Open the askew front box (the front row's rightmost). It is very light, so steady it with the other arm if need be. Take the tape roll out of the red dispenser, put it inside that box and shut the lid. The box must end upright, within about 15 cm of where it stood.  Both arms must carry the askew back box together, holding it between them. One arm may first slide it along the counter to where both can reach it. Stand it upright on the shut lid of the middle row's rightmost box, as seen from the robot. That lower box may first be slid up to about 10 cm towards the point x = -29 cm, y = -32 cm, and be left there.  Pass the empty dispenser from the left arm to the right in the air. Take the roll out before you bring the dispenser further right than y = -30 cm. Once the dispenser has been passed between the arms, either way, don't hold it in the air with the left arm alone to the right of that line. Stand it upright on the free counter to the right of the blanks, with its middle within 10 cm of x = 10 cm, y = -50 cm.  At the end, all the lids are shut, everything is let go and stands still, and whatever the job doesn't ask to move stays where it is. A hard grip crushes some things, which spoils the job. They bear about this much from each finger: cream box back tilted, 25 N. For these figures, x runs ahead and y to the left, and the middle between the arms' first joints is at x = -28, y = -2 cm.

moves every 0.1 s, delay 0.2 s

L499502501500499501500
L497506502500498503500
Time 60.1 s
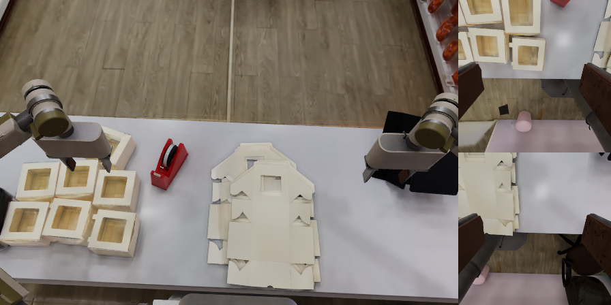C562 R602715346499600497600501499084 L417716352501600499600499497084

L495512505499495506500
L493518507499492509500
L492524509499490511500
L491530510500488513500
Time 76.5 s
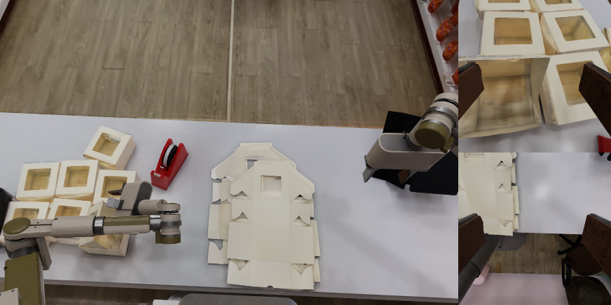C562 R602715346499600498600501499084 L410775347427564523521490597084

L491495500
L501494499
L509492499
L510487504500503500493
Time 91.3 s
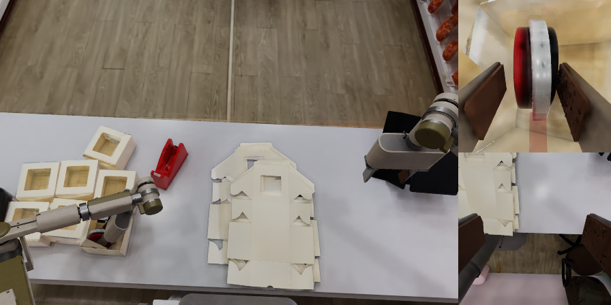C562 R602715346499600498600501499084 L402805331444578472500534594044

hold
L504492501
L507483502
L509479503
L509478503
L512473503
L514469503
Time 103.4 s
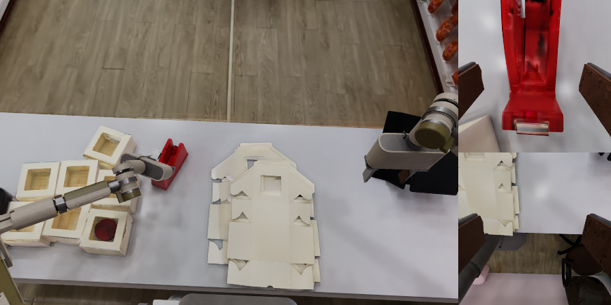C562 R602715346499600498600501499084 L447798394519587545592500461084

L500503500
L500503500
L500502500
hold
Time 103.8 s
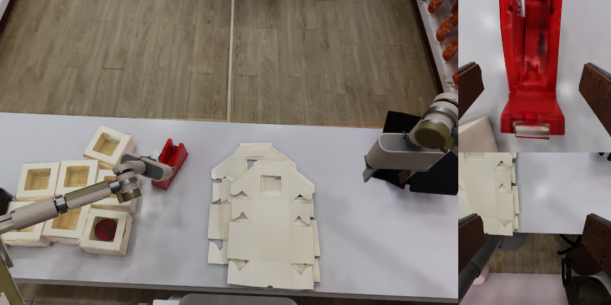C562 R602715346499600498600501499084 L447799394519587545592500461084

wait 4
L501505501
L501509502
L500510501
L500510501
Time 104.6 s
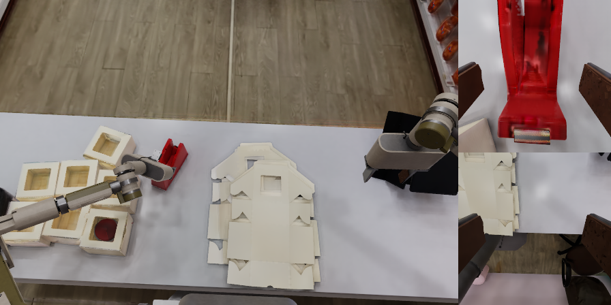C562 R602715346499600498600501499084 L447801395519587545592500461084

L501510501
L501510501
L500510501
L500510501
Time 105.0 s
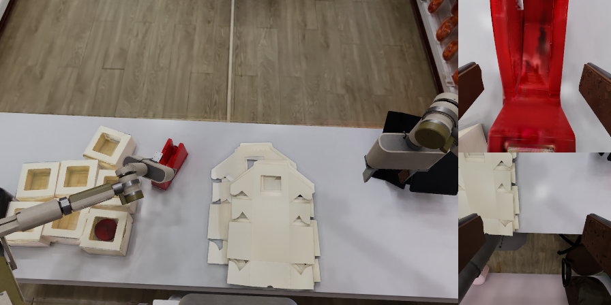C562 R602715346499600498600501499084 L447805395519587545592500461084

L501510501
L501509501
L501509501
L500510501
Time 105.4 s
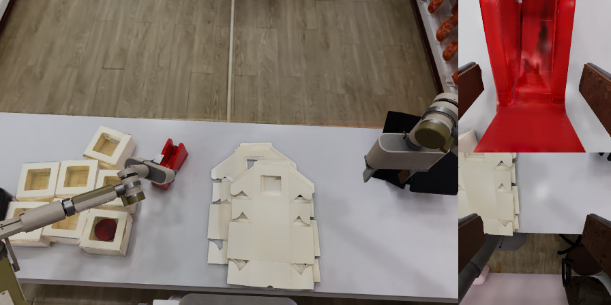C562 R602715346499600498600501499084 L447809396519587545592500461084

L500509500
L500508500
L500505500500500500460
L500501500500500500460
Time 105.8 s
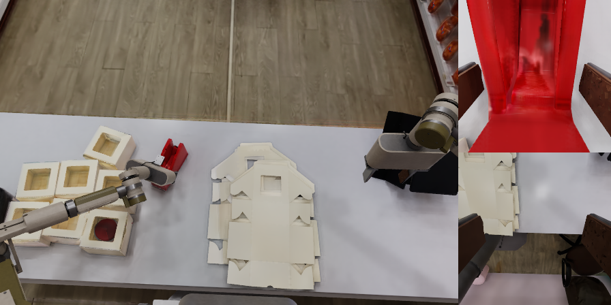C562 R602715346499600498600501499084 L447813396519587545592500461084

L500500500500500500476
L500500500500500500483
L500500500500500500483
L500500500500500500483
